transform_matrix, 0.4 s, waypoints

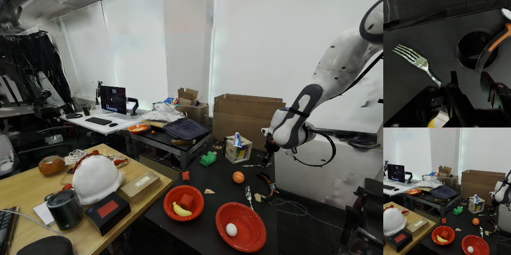R 539 -242 83, 12 -11 -99, -13 98 -13, 35. Camera 322 527 563, 70 -61 -36, -66 -76 1
matrix: -0.984 -0.127 0.123 0.539 -0.141 0.983 -0.115 -0.242 -0.106 -0.131 -0.986 0.083; gripper: 0.035

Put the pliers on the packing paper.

matrix: -0.911 0.411 0.031 0.505 0.410 0.912 -0.027 -0.208 -0.040 -0.011 -0.999 0.097
